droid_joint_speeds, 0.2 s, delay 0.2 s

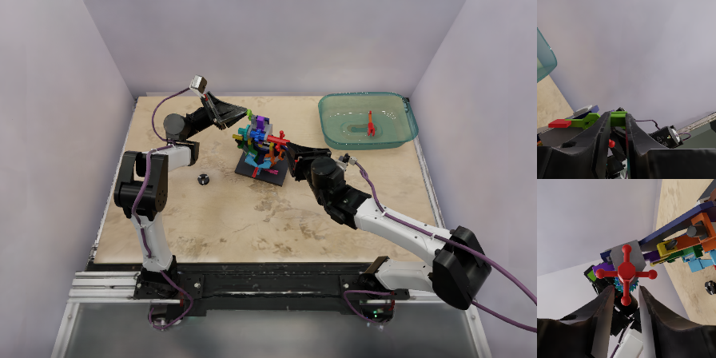R joints 45 70 43 11 29 106, 331 -53 249, 94 24 -26, -29 8 -95, 28. L joints -8 115 67 80 55 -98, 433 85 296, 37 -88 30, -40 14 91, 15. Camera -155 12 954, 48 0 -87, 0 -100 0

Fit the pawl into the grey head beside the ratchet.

[0.00, 0.00, 0.00, 0.00, 0.00, 0.00, 0.68, 0.00, 0.00, 0.00, 0.00, 0.00, 0.00, 0.86]
